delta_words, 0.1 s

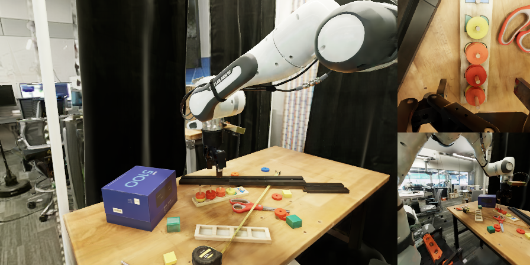R 46 359 812, 3 100 0, 35 -1 -94, 81. Camera 462, -1 24 97, 100 3 0

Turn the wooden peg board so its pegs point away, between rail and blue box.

R left 9 down 4 away 11 ccw 1 tipleft 2
